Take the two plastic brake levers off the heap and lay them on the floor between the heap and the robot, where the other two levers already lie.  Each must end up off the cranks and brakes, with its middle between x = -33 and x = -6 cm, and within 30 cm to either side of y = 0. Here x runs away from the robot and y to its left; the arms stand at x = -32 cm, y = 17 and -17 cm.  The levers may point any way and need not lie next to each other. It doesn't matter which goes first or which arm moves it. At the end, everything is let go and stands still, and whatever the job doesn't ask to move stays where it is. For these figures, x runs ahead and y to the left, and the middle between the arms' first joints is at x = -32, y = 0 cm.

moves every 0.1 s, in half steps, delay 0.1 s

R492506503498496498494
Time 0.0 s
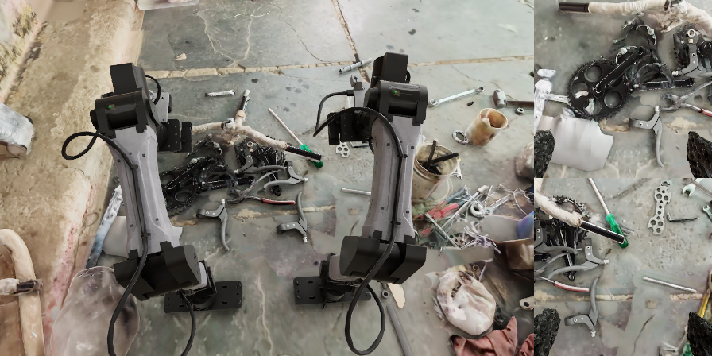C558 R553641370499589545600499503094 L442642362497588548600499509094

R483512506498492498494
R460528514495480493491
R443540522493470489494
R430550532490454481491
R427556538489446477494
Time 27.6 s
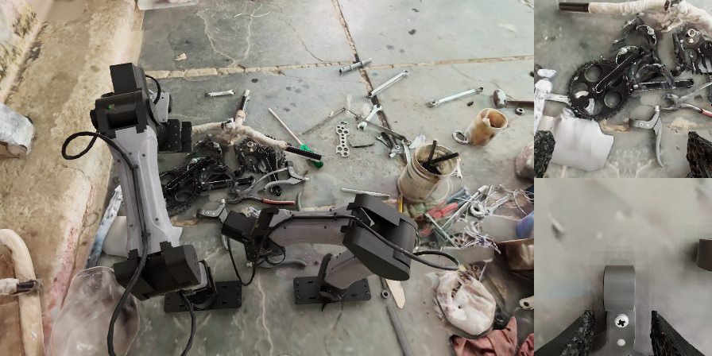C558 R502715327504598520598493519043 L442642362497588548600499509094

R504522504
R506522503498498498492
R508522503498498498492
R506516503498498498492
R502508502
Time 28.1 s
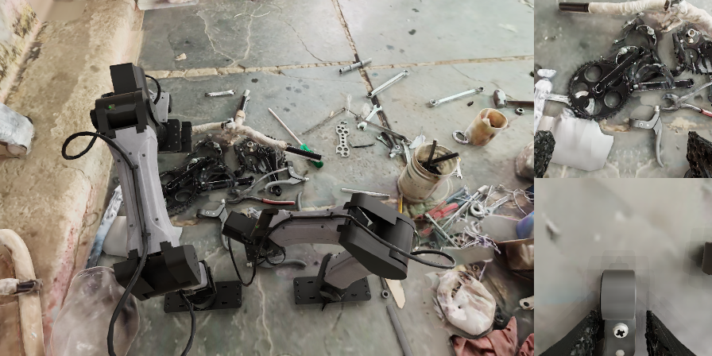C558 R502717327504598520598492519035 L442642362497588548600499509094

R498502502500498500493
R500500500500500500495
R502500498500500498469
R504500498500500498471
R504500498500502498479
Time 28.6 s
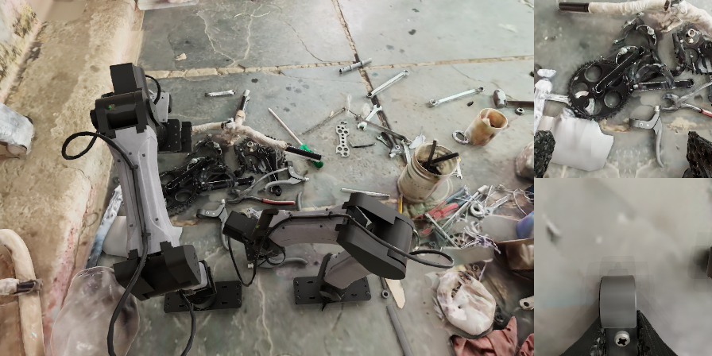C558 R502718327503598520598493520021 L442642362497588548600499509094

R504500500500502498479
R504488498500500498479
R502478500
R498452504
R495426509
R481424526
R475440539
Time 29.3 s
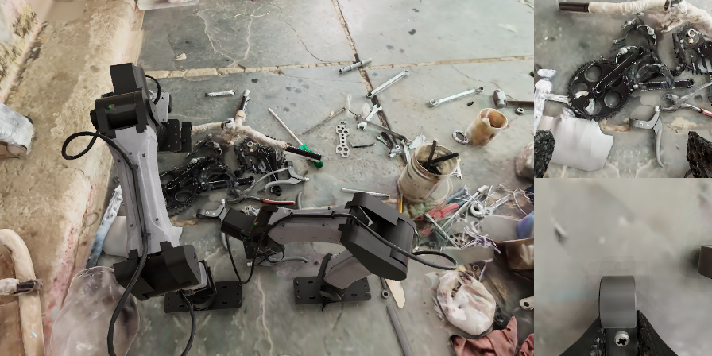C558 R501713328503598520598493520021 L442642362497588548600499509094

R486488533
R494528521
R495542509
R489542507
R487528507501498506490
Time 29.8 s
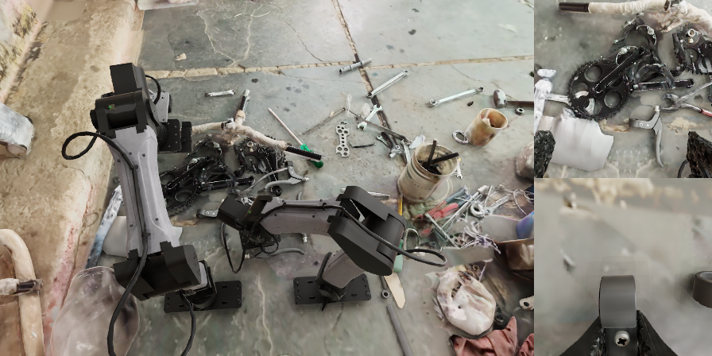C558 R500714333507598519598490520021 L442642362497588548600499509094

R485520508503500508490
R485508508503500508490
R487502507503500506490
R489502505
R491502505
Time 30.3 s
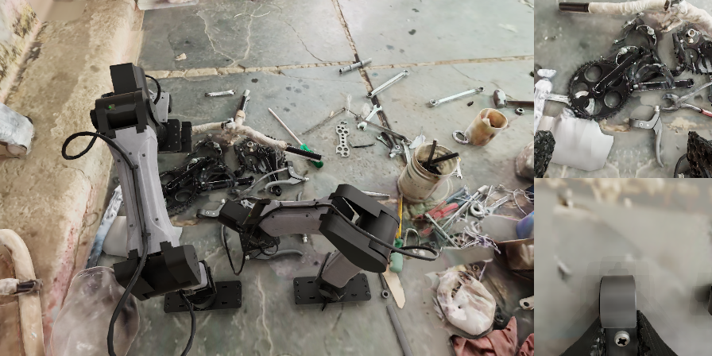C558 R499718333505598519598491520021 L442642362497588548600499509094

R492502503
R491502505
R492502503
R492502503
R498500502500500500522
R504500500498500496522
R504484498498500498519
R502470496
R507434507494508501500
R514400518494516503500
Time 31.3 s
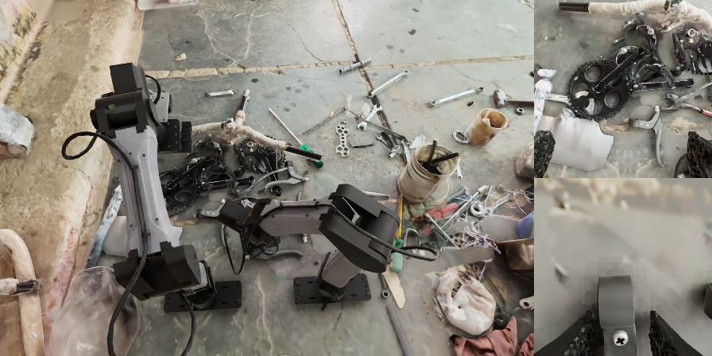C558 R499717334506598520598490520041 L442642362497588548600499509094

R524384537489536511500
R540392541481552512500
R556418539473564511500
R555434532468570513500
R547448527466572514500
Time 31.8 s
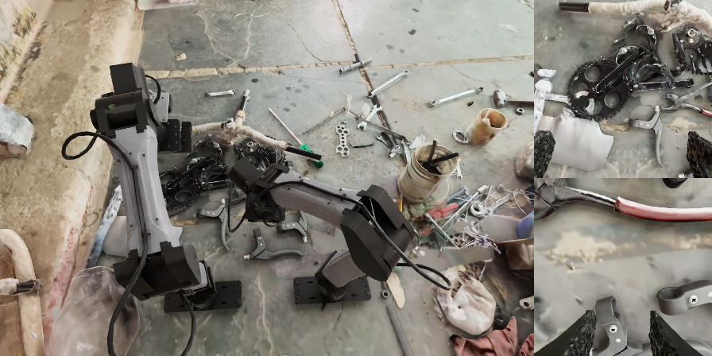C558 R504700346501599514599500489041 L442642362497588548600499509094

R539456529466574516500
R535466528464574518500
R533470530466576520500
R531472532466576520500
R528472535467578520500
